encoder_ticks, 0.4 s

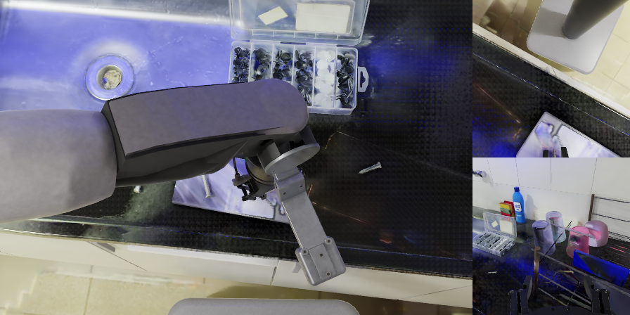R joints -50 29 92 -123 53 44 65, 258 -439 240, 90 33 -27, 34 -94 -1, 70. L joints -123 11 126 -101 -35 5 -60, 344 -3 28, 0 0 -100, -43 90 0, 17. Camera 157 9 861, 27 4 -96, 2 -100 -4
1479,2383,3092,644,2646,2544,2782,70,653,2171,3483,902,1654,2102,1365,17

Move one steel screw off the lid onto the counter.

1479,2383,3092,644,2646,2544,2782,70,667,2165,3491,903,1662,2105,1378,6
